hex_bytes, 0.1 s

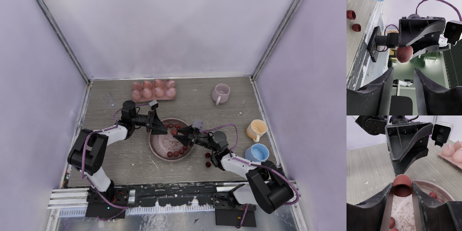R 20 790 365, -93 -8 36, 36 2 93, 30. L -37 793 383, 99 5 -12, 5 -100 0, 34. Camera 1002, 0 86 50, 100 0 0

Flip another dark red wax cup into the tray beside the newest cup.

7FC7F381B80C8247FDBC180580180A7E78237DEA0F
